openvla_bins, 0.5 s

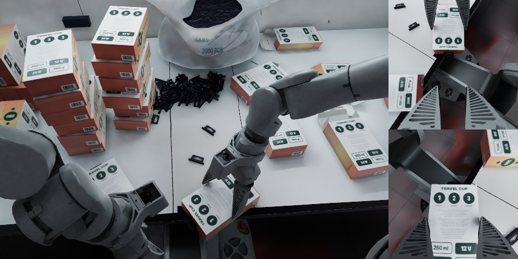R 71 189 794, -27 73 62, -59 -64 49, 116. L -99 248 641, 19 48 86, 58 65 -49, 60. Camera 804, 0 -61 -79

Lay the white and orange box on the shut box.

128 128 128 128 128 128 238 118 131 111 125 124 131 126
